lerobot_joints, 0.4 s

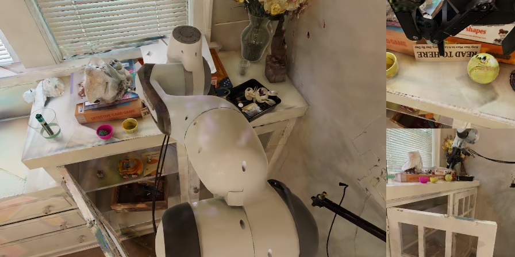R joints -32 29 15 -81 -3 128 -18, 743 -255 111, 34 -2 -94, 0 -100 2, 83. Camera 148 -3 747, 55 -30 -78, -48 -88 0
{"j1.pos": -31.6, "j2.pos": 28.6, "j3.pos": 14.6, "j4.pos": -80.7, "j5.pos": -2.7, "j6.pos": 128.5, "j7.pos": -18.2, "grip.pos": 95}

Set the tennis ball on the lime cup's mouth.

{"j1.pos": -32.2, "j2.pos": 35.5, "j3.pos": 14.0, "j4.pos": -70.0, "j5.pos": -2.6, "j6.pos": 122.8, "j7.pos": -19.6, "grip.pos": 94}
